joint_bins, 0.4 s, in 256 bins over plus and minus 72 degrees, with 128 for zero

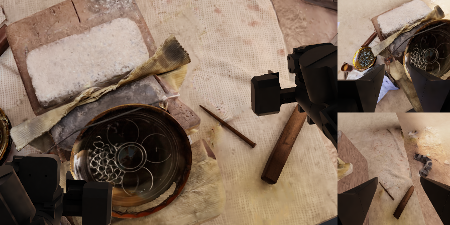R joints 7 64 54 -37 12 16, 318 -228 332, 68 -13 -72, -23 -97 -4, 76. L joints 3 65 71 -58 14 25, 291 204 392, 61 -21 -77, -41 -91 -8, 43. Camera 93 97 1193, 27 -11 -96, -38 -92 0

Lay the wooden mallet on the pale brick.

137 135 99 144 142 163 197 136 114 121 137 126 125 165
